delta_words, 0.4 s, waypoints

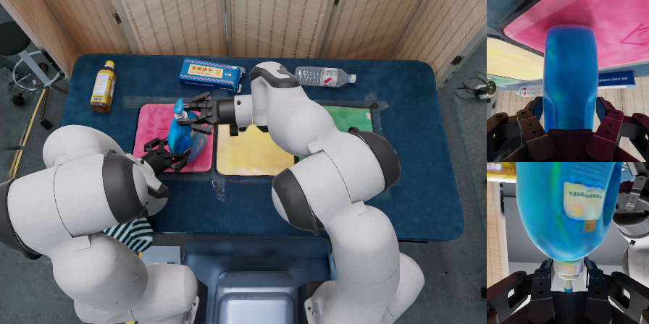R -185 901 544, -100 6 -6, 6 5 -100, 33. L -217 1032 511, 53 41 74, -81 0 58, 65. Camera 1141, -1 92 40, 100 1 0

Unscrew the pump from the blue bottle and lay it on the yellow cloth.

R left 3 up 2 near 1 tipnear 1 ccw 25 tipright 2 close 33 L near 3 tipnear 1 close 40
